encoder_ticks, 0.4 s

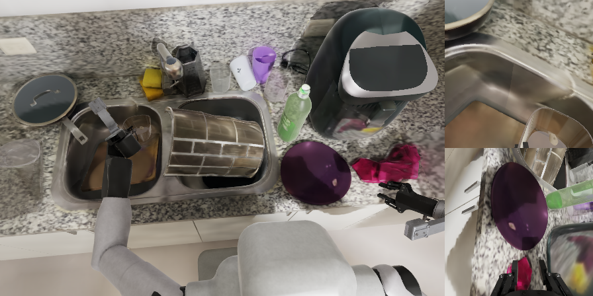R joints -82 43 81 -116 21 -42 58, 253 -396 290, 61 53 -59, 69 2 73, 30. L joints -38 42 24 -76 -94 42 57, 599 449 163, 58 25 -77, 52 -85 11, 4. Camera 37 116 1123, 44 -4 -90, -9 -100 0
1120,2533,2968,727,2284,1566,2711,30,1617,2525,2318,1188,978,2525,2698,4

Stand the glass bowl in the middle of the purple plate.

1120,2533,2968,727,2284,1566,2711,30,1648,2543,2267,1138,969,2543,2702,0
